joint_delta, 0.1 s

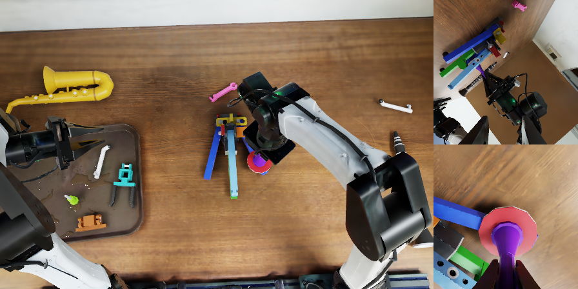R joints 27 108 81 -63 0 77, 314 -88 90, 0 0 -100, -75 -67 0, 13. L joints 32 112 81 -85 65 -18, 333 278 181, 32 -87 -37, 78 2 63, 25. Camera 27 35 890, 36 -1 -93, -4 -100 0

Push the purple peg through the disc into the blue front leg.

R496498501499493751497 L500500500500500500501
